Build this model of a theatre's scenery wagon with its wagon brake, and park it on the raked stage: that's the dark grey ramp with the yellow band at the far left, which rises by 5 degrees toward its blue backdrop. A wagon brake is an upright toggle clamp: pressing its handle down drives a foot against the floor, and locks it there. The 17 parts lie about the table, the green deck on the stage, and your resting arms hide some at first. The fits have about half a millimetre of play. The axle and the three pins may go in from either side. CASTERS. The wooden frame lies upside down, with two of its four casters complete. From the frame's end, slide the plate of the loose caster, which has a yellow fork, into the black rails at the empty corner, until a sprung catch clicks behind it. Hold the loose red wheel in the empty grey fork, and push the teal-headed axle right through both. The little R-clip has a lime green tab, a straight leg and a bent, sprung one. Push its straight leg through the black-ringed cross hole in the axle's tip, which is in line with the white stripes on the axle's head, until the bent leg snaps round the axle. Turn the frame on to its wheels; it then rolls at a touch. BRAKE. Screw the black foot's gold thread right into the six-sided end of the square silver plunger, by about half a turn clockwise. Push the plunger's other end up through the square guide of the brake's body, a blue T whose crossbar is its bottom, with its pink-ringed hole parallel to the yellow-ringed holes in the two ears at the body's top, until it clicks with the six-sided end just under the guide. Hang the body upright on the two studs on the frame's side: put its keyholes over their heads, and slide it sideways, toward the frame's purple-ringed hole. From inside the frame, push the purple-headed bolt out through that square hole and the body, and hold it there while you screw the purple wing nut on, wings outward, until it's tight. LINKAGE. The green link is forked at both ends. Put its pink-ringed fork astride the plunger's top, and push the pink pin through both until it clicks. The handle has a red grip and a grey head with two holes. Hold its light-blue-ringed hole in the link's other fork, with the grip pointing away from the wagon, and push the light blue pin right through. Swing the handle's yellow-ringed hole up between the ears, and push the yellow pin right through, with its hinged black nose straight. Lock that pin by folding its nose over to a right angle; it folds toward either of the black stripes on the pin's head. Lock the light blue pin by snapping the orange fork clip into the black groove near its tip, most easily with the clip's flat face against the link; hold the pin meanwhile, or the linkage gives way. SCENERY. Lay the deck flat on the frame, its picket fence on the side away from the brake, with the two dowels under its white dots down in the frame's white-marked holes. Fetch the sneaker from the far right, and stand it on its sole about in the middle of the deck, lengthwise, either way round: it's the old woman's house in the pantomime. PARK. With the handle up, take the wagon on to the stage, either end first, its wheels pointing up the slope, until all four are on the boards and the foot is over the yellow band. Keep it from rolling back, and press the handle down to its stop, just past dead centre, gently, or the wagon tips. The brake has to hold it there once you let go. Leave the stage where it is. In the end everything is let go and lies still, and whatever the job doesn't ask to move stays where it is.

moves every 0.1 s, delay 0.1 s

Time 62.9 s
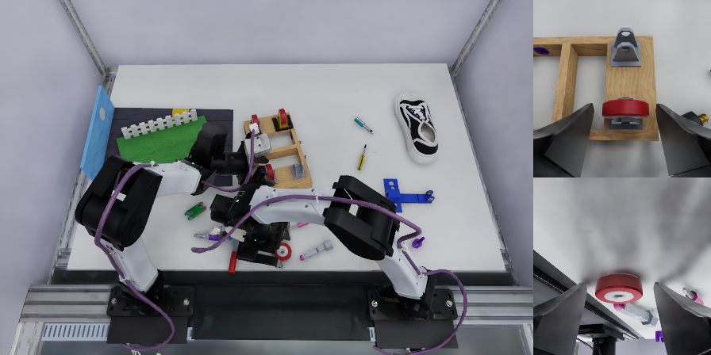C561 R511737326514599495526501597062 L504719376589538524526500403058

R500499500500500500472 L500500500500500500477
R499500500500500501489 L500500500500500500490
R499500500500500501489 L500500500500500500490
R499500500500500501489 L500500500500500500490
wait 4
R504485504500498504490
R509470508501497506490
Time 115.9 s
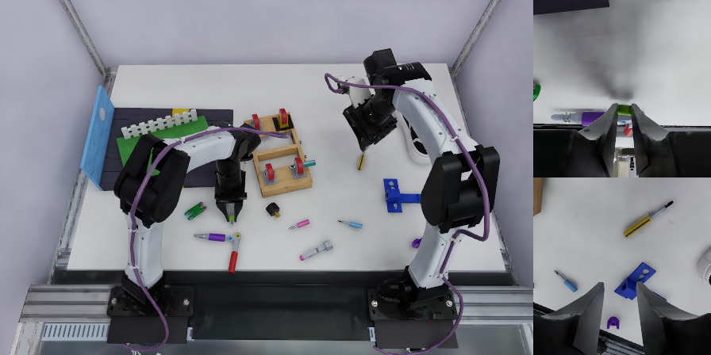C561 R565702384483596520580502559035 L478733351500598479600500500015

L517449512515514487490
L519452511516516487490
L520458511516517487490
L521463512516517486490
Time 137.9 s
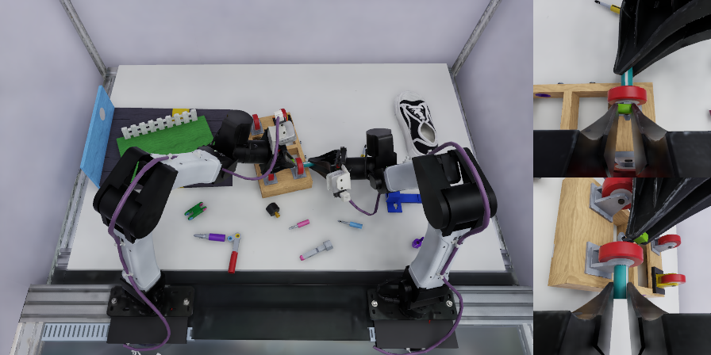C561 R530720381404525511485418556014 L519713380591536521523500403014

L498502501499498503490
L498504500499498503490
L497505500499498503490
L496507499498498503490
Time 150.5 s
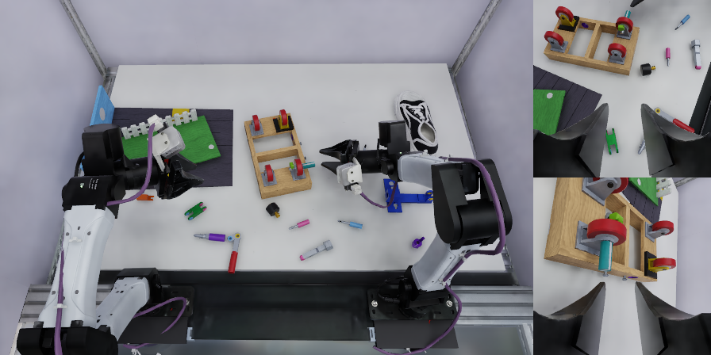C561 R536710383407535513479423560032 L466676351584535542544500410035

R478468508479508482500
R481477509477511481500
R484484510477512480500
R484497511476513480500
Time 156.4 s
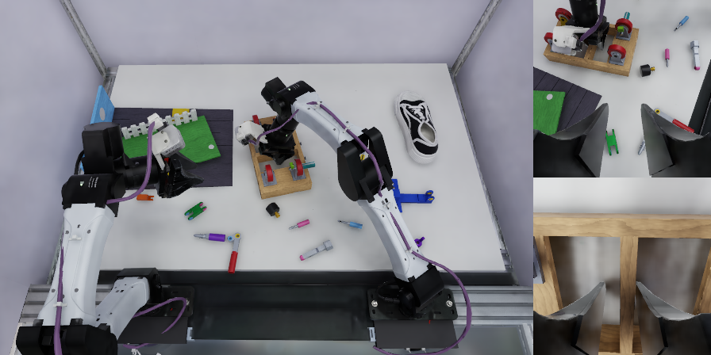C561 R507735394460590485476505597032 L466676351584534541544500410035

R495488505504501503500
R495487505504500502500
R495487505504500502500
R496488505504500502500
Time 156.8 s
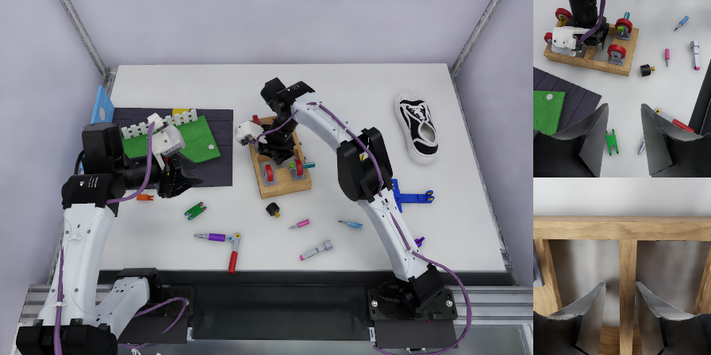C561 R507735394460590486476505597032 L466676351584534541544500410035

R496488505504500502500
R497488504503500502500
R498489502
R499492501
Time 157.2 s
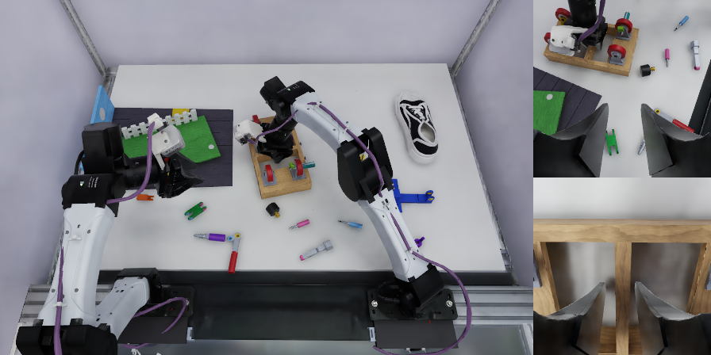C561 R506734395458590488476502597032 L466676351584534541544500410035

R500495501
hold
hold
hold
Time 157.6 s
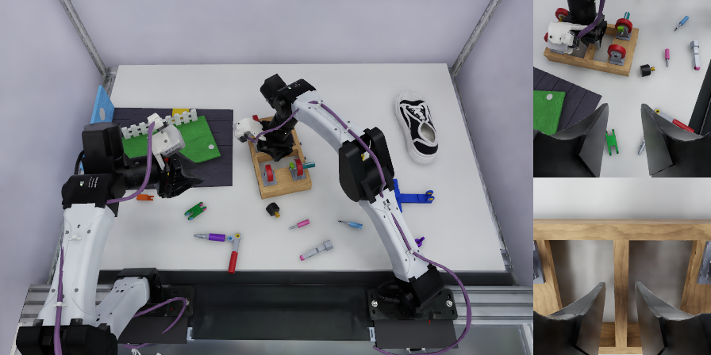C561 R505732396458590488476501597032 L466676351584534541544500410035

R501501500500500500468
R501501500500500500468
R500501500500500500479
R501501499500500500489
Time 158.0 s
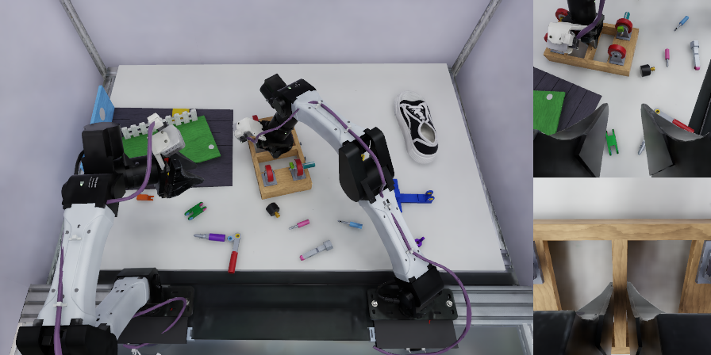C561 R505732396458590489476501597012 L466676351584534541544500410035

R501501499500500500489
R501501499500500500489
hold
hold
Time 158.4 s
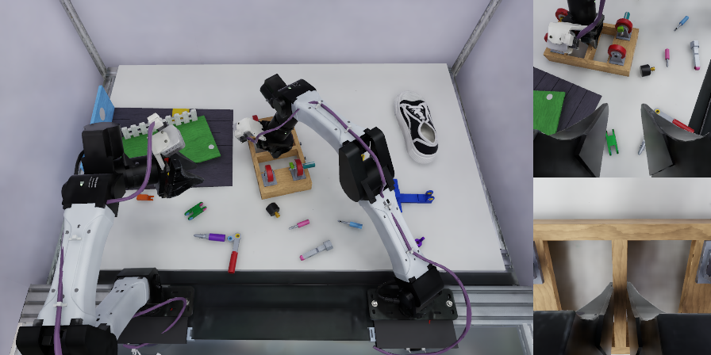C561 R505732396458590489476501597012 L466676351584534541544500410035

hold
hold
R501486499
R501471499
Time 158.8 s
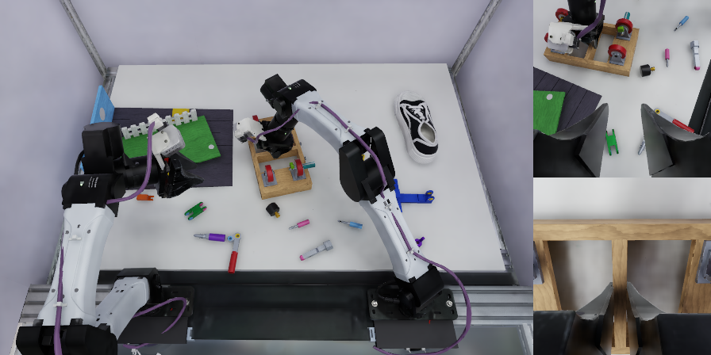C561 R505732396458590489477501597012 L466676351584534541544500410035

R501457494499501506490
R499445492500501512490
R498453492500501514490
R497444488500502520490
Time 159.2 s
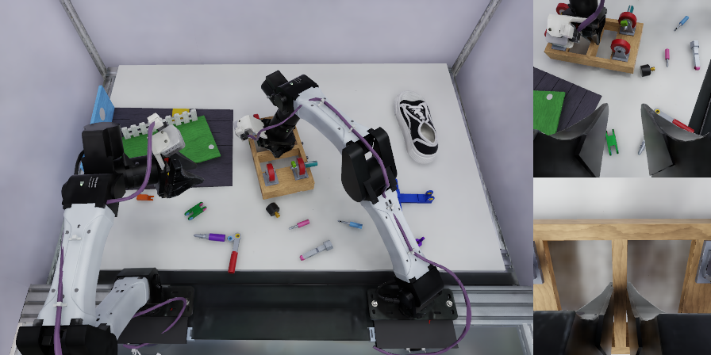C561 R507727392457589486476504597012 L466676351584534541544500410035

R495438490502503526490
R496447494502504524490
R494443495502504527490
R489442497503504530490
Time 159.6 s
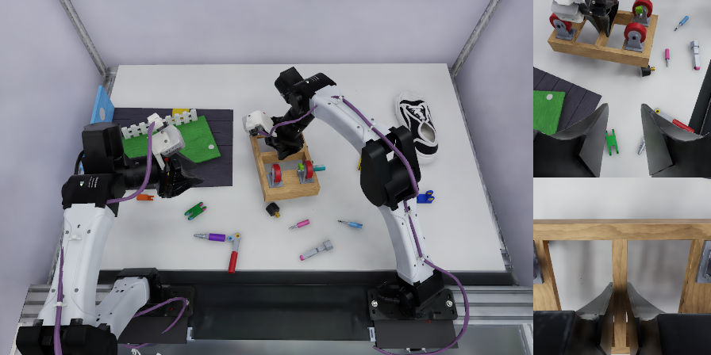C561 R509716385446582484478505597012 L466676351584534541544500410035

R488452498503502527490
R489447494502502529490
R488440495503502532490
R488447497503502528490
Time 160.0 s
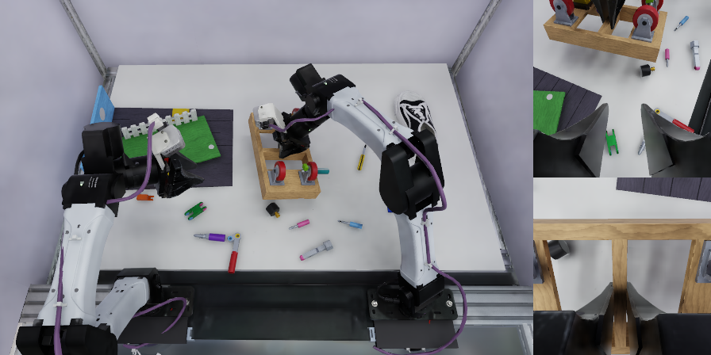C561 R510708381432571485482503598012 L466676351584534541544500410035

R490440494503502530490
R488435494504502533490
R489444495504500529490
R490438493503500532490 L512491502501505494500
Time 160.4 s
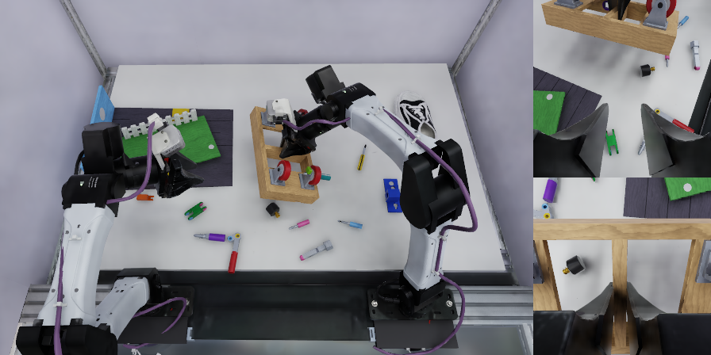C561 R511699376419558488487503599012 L466676351584534541544500410035

R489431494504500534490 L523482503502509488500
R491428489504500537490 L534473504503514482500
R493421486504500539490 L538469504504516478500
R492415487506499540490 L538466504504516477500
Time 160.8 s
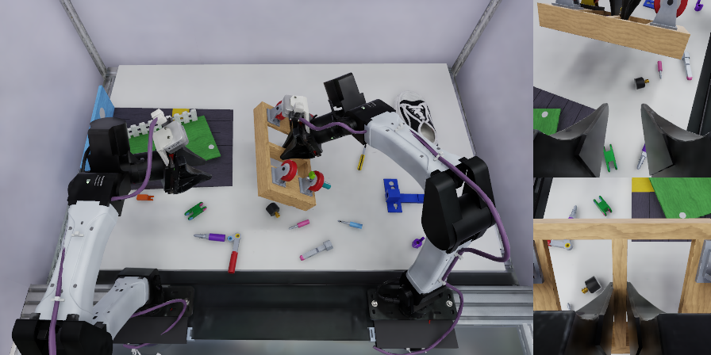C561 R511689369407535492494506600012 L474672352591524534535497406035

R492427494509497532490 L526472503504511483500
R494426493510497532490 L525468503505511483500
R498425491510498532490 L525468503505511483500
R501423486509500534490 L529469502505513482500
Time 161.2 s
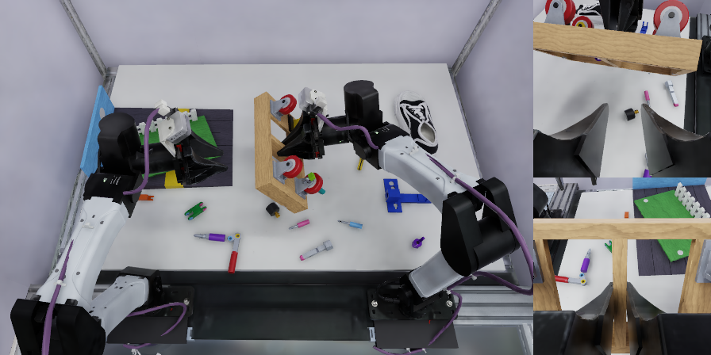C561 R509678365401512494495508600012 L482665354597507523524496403035

R502429490511500528490 L521476501504509486500
R504425488512502530490 L518473501505508487500
R506425486512503529490 L515472500506507487500
R506428487512504528490 L516475500505507488500
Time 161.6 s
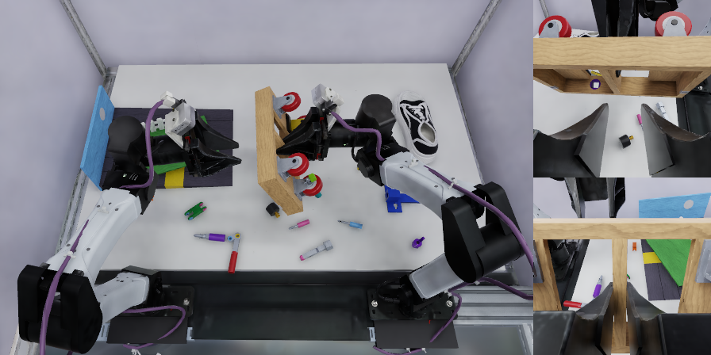C561 R509670361400495493493510599012 L488661355599496514514496401035

R505438493512505523490 L511483500503504491500
R504444497511507521490 L509483499503503491500
R504450500510508520490 L508484499502503491500
R503454501508509519490 L509487501501503492500
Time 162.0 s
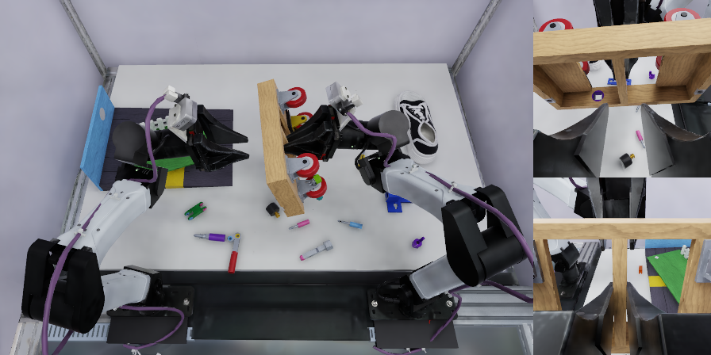C561 R510661356402482491490506599012 L492657355599488506506499400035

R503457503507509519490 L508489502500502493500
R502458504506509518490 L506487502500501493500
R503459505506509518490 L505485502501500493500
R503459506506510518490 L506486504500500493500
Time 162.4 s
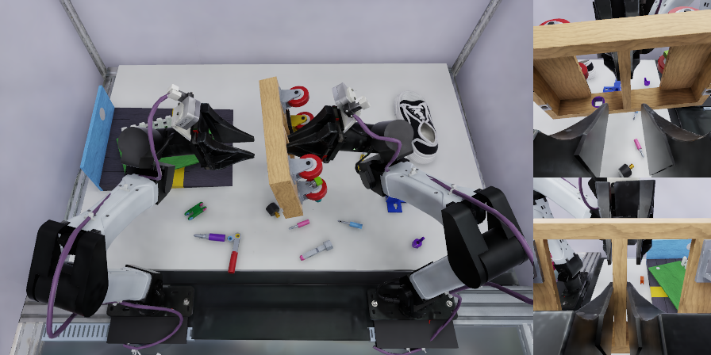C561 R510657354403476491489505599012 L495656354599484501501499400035

R504460506506510518490 L506485505500499493500
R504461507506510517490 L505484505501499493500
R504464508505509516490 L503484506501497493500
R504467509505509514490 L501483507501497494500
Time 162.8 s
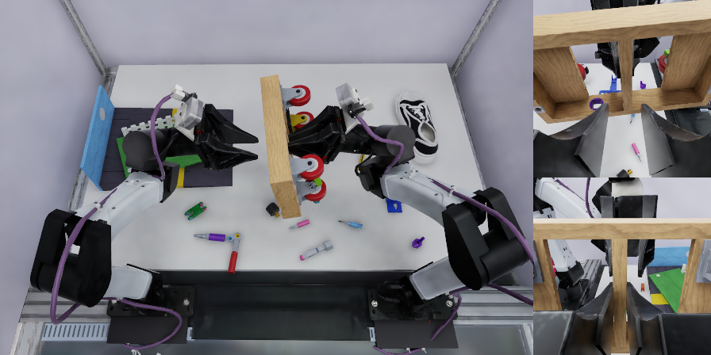C561 R510654353405471492490505599012 L497656354598482498498499400035

R503469510505509514490 L500484507500496495500
R503470510505509513490 L500486508499496495500
R503470510505509513490 L500487508499496495500
R503472510505509512490 L500488508499496496500
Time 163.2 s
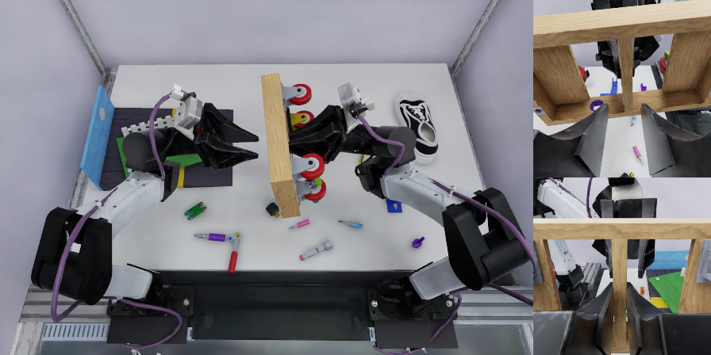C561 R510653353405469493491504600012 L497654354598480499499500400035

R503475510504508511490 L500492506499497497500
R503479509503507509490 L500496504
R502483507503505507490
R501488506502504504490
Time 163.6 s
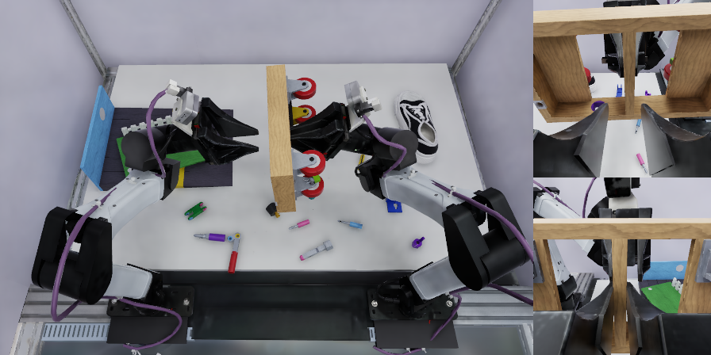C561 R511649354407463496495501600012 L497652356597477501501500400035

R500492504501502502490 L500502500
R500495503 L500502500
R499499501 L500502500
R499501501 L500502500
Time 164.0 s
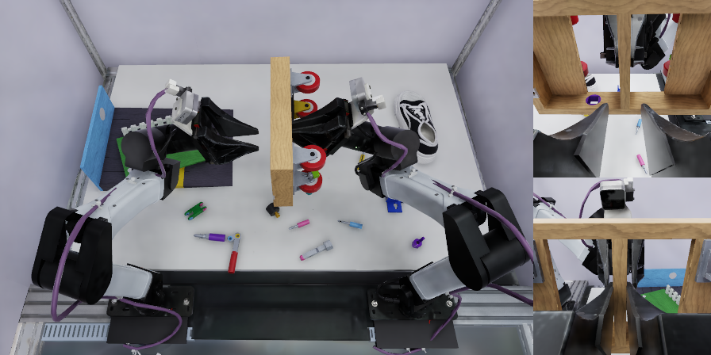C561 R511646355409460498498499600012 L497652356597476502502500400035

R499503500 L500502500
R499503500 L500502500
R499503500 L500502500
R500503500 L500502500
R500502500 L500502499
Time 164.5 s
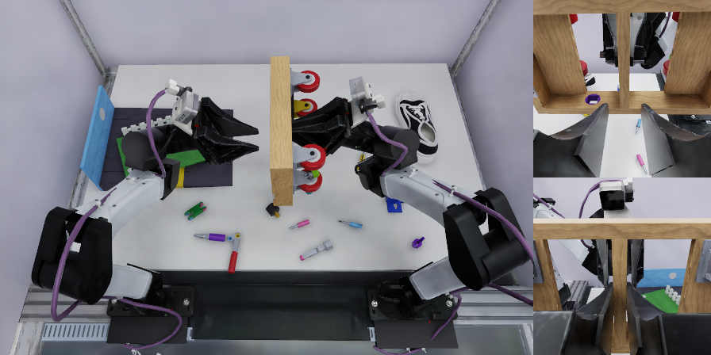C561 R511646355408460498498500600012 L497652356597476502502500400035

hold
hold
hold
hold
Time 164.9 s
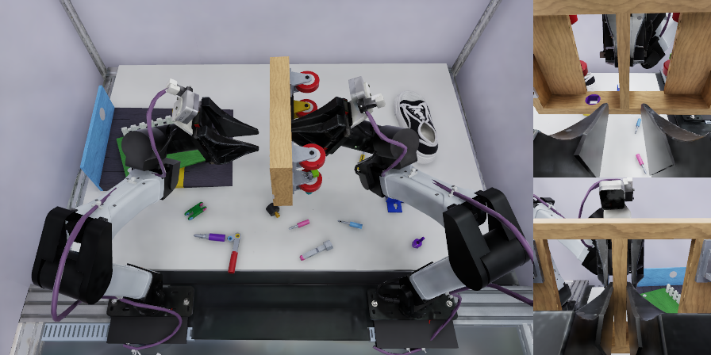C561 R511646355408460499498501600012 L497652356597477502502499400035

L508499499
L515498499
L521496499
L520492502
L517491505502497498500
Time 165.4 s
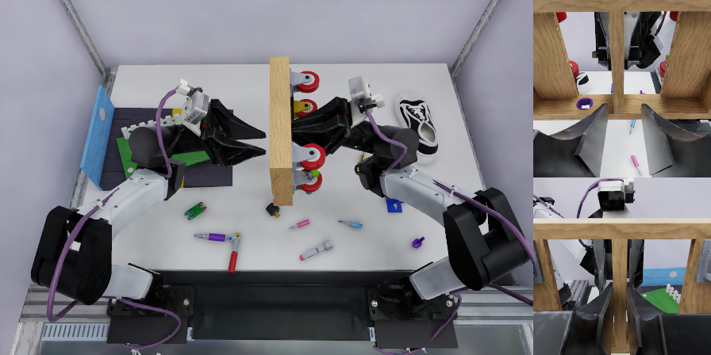C561 R511646355408460499498501600012 L501653354598478499498497400035

L510493506502497497500
L509493506502497497500
L509494506502497498500
L510493504502497498500
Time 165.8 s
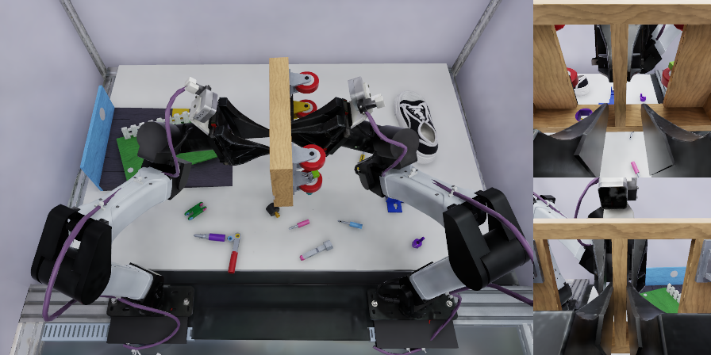C561 R511646355408461498498500600012 L505652355598478499498497400035

L511492503503497498500
L511493504502497498500
L508493504502498498500
L505493504502498498500
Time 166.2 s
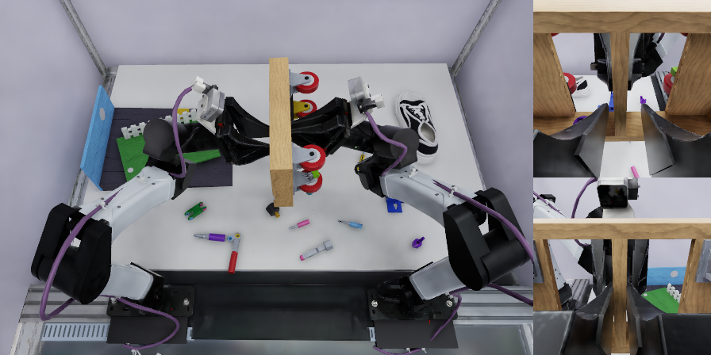C561 R511646355408461498498500600012 L508651355598478499498497400035

L503495505502498498500
L502495504502498498500
L502495503503498498500
L501494502503498498500
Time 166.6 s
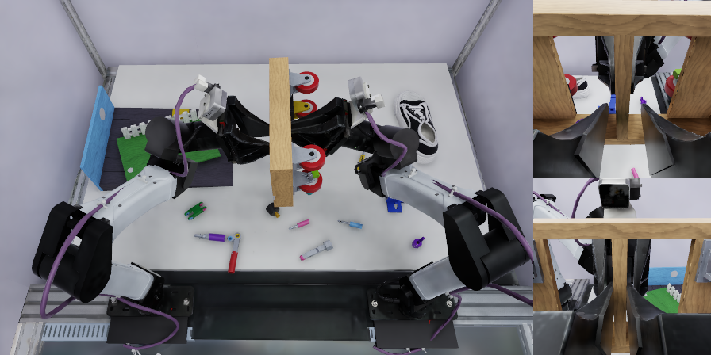C561 R511646355408461498498500600012 L508651355597478500499496400035

L501494502503498498500
L501495501503499498500
L500497501
L500498500
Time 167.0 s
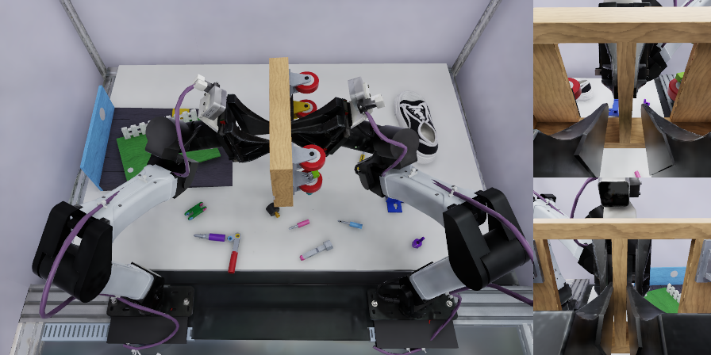C561 R511646355408461498498500600012 L509650356597477501500498400035

hold
L499498499
hold
hold
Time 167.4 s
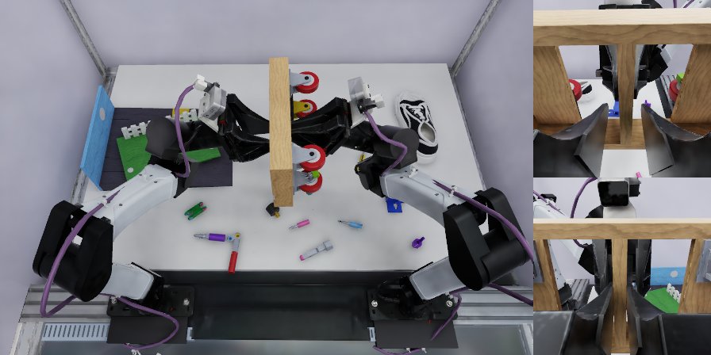C561 R511646355408461498498500600012 L509650356597476500500499400035

hold
hold
hold
L500501500499500501465
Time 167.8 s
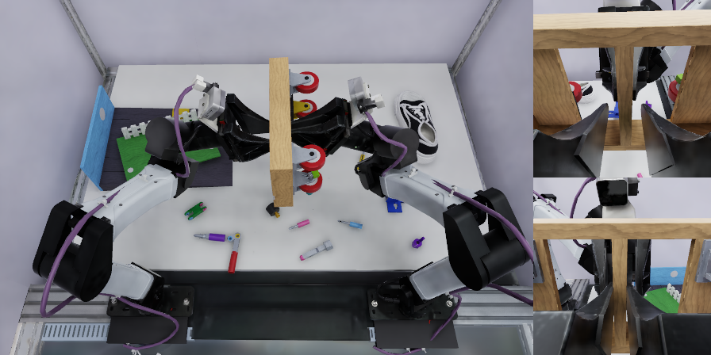C561 R511646355408461498498500600012 L509650356597475500500500400035

L500501500499500501465
L500501500499500501477
L500501500499500501489
L500501500499500501489
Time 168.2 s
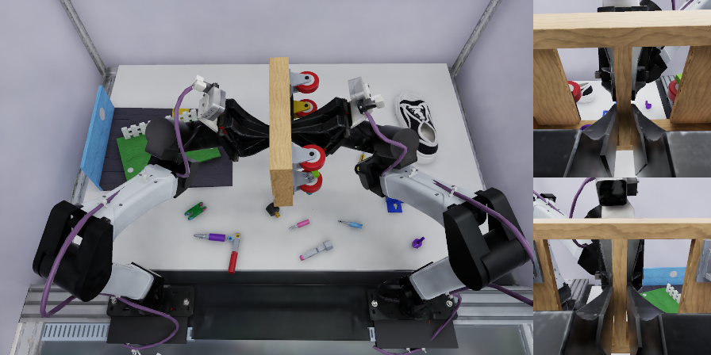C561 R511646355408461498498500600012 L509650356597476500500500400012

L500501500499500501489
hold
hold
hold
hold
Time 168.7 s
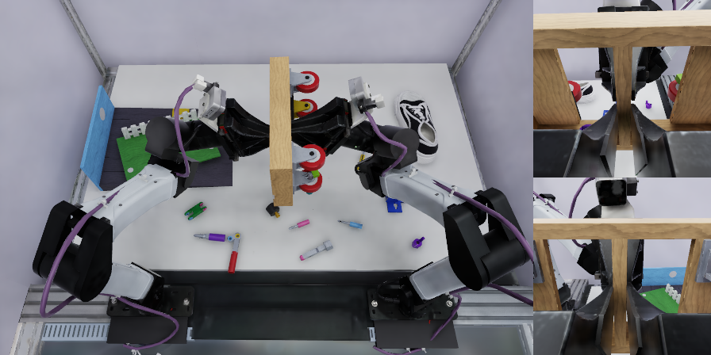C561 R511646355408461498498500600012 L509650356597476500500500400012

hold
hold
R500500499500500500525
R500500499500500500525
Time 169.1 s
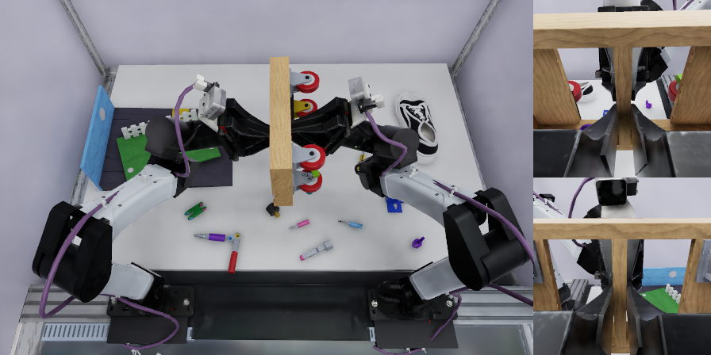C561 R511646355408460498498500600012 L509650356597476500500500400012

R500501499500500500523
R498513503495499497500 L499493500503499497490
R495522508491499495500 L498489500506498495490
R495523508490499495500 L498489500506498495490
